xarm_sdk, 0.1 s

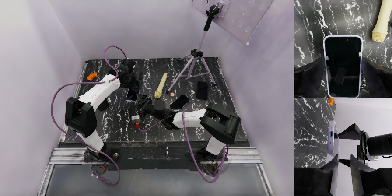R 293 90 167, 54 83 -15, 3 15 99, 25. L 385 118 145, 53 -20 -82, -17 -98 13, 75. Camera -122 23 851, 51 2 -86, 0 -100 -2
right.set_servo_cartesian([292.5, 90.2, 167.0, 98.5, 3.0, 147.7])
right.set_gripper_position(231)
left.set_servo_cartesian([384.6, 117.7, 144.7, 170.9, -33.6, -4.6])
left.set_gripper_position(709)

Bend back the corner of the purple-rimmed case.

right.set_servo_cartesian([292.2, 88.9, 159.6, 98.3, 2.9, 147.7])
right.set_gripper_position(227)
left.set_servo_cartesian([384.6, 117.8, 144.7, 171.0, -33.7, -4.6])
left.set_gripper_position(324)
